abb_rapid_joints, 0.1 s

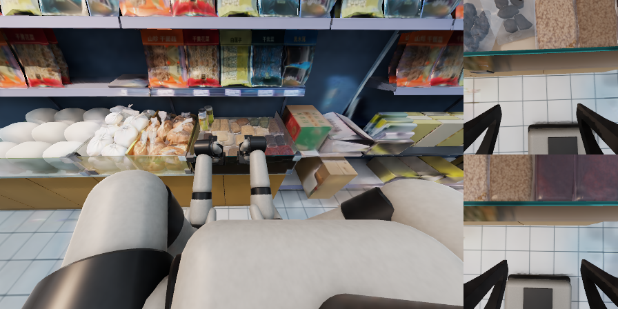R joints 15 -26 -22 -115 -31 87 2, 528 -25 121, 47 2 -88, 4 -100 0, 70. L joints 9 -3 -5 -126 3 89 9, 525 150 122, 51 -1 -86, 0 -100 1, 74. Torso joints 705. Base. Camera 65 61 643, 70 0 -72, 0 -100 0
T_ROB_R: MoveAbsJ [15.3,-26.2,-22.0,-115.2,-30.6,87.2,2.1], vmax, fine, tool0;
T_ROB_R: g_MoveTo 70.1;
T_ROB_L: MoveAbsJ [8.5,-3.1,-5.3,-126.3,2.5,89.0,8.9], vmax, fine, tool0;
T_ROB_L: g_MoveTo 74.3;
Set_torso [704.6];
Set_base [0.0,0.0,0.0];

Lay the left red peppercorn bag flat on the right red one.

T_ROB_R: g_MoveTo 70.8;
T_ROB_L: g_MoveTo 75.5;
Set_base [10.0,-2.7,0.1];
